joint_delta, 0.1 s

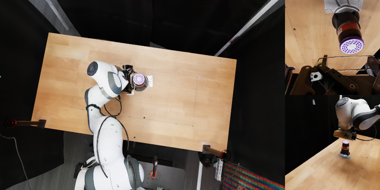R joints 34 31 -15 -96 -27 117 117, 641 128 185, 7 -52 -85, 99 13 0, 87. Camera 423 47 1582, 11 2 -99, 18 -98 0

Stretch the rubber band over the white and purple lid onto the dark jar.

R474515514513529525462501
